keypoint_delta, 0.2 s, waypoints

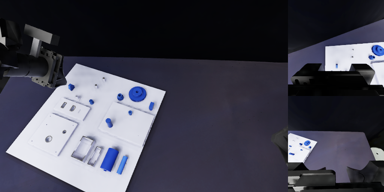R 259 306 94, 2 68 74, 100 0 -3, 73. L -290 461 348, 27 77 58, 90 2 -45, 27. Camera 538, -2 85 53, 100 3 0

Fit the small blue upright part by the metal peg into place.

L498515498499504492507506489
